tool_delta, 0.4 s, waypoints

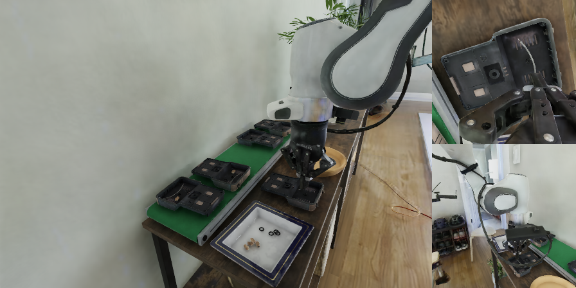R 190 338 475, 2 100 -2, 60 -2 -80, 1. Camera 390, -3 42 91, 100 7 0

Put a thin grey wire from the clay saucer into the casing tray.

R500512502502500496499
